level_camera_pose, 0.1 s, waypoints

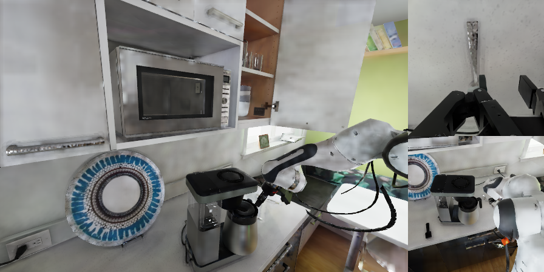R 304 554 785, -36 91 20, -57 -5 -82, 44. Camera 647, 1 21 98, 100 -3 0
R576639446464591520443495418044

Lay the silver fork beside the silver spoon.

R573641452461589522446497416044
